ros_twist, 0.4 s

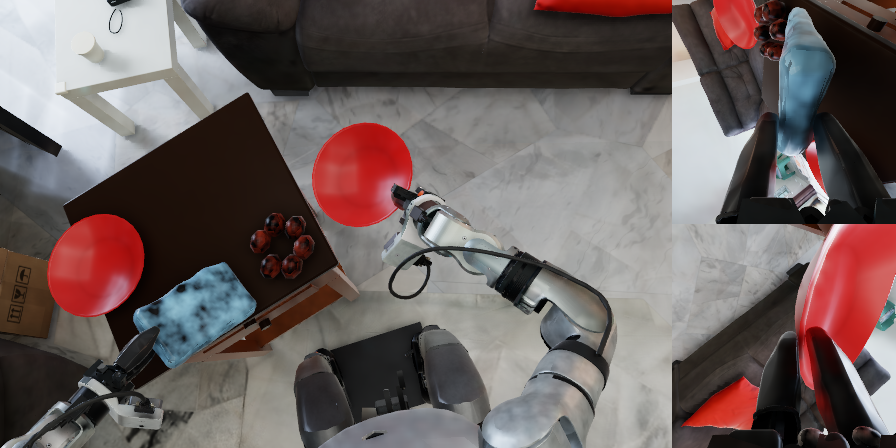R 353 -132 793, 60 19 -77, 49 68 55, 7. L 246 280 883, 57 -61 -54, -24 51 -83, 25. Camera 137 -56 1615, 24 4 -97, -30 -95 -12

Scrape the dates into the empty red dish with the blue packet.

right_twist: {linear: {x: 0.000, y: 0.000, z: 0.000}, angular: {x: 0.00, y: 0.00, z: 0.00}}
right_gripper: {position: 0.000}
left_twist: {linear: {x: 0.000, y: -0.001, z: 0.000}, angular: {x: 0.00, y: 0.00, z: 0.00}}
left_gripper: {position: 0.000}
